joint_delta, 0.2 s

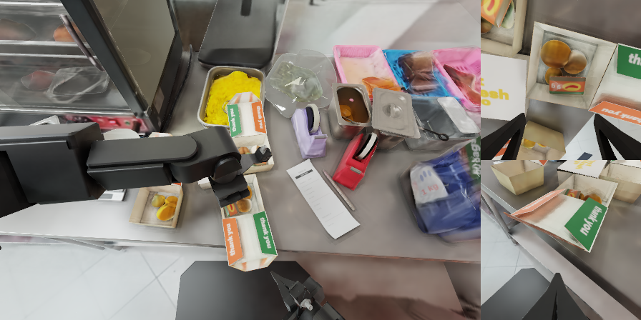R joints 4 39 93 -110 -17 -51 -1, 228 -53 47, 68 56 -47, 64 -77 1, 0. L joints 50 -28 -89 109 52 16 -84, 416 58 116, 1 -2 -100, -91 -41 0, 73. Torso joints 20. Base. Camera 220 27 595, 49 0 -87, 0 -100 0

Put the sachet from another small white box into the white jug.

R504496497500500500500500 L506519466489512512523501 B500500500
